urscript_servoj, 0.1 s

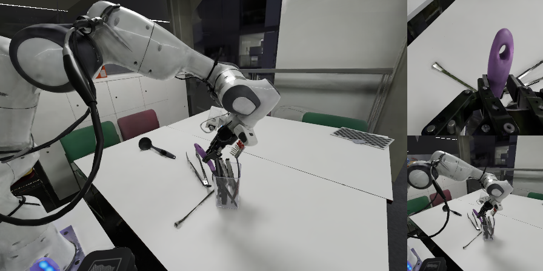R joints -36 33 9 -87 18 86 22, 529 -180 226, -29 57 -77, 82 57 11, 31. Camera 107 -586 586, 65 64 -42, 68 -73 -6
servoj([-0.6318, 0.5813, 0.1603, -1.5107, 0.3086, 1.5069, 0.3885])
rq_move(166)

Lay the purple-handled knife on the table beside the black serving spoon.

servoj([-0.6283, 0.5620, 0.1578, -1.5462, 0.3040, 1.5257, 0.3894])
rq_move(253)
